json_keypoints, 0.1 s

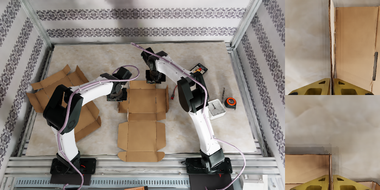R 437 -79 38, 18 -3 -98, -2 -100 3, 1. L 336 119 48, 28 4 -96, -1 -100 -5, 1. Camera -179 -23 966, 50 1 -87, 0 -100 -2
{"right": {"points": [415.6, -74.9, 155.8, 437.6, -68.7, 37.5, 437.1, -89.4, 38.1]}, "left": {"points": [303.3, 114.1, 163.0, 336.3, 108.8, 47.3, 336.6, 129.8, 48.3]}}

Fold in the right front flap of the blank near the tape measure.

{"right": {"points": [414.9, -74.5, 160.8, 437.9, -69.8, 42.7, 437.4, -89.8, 43.5]}, "left": {"points": [301.4, 117.2, 159.7, 332.0, 113.6, 43.3, 332.3, 133.6, 44.4]}}
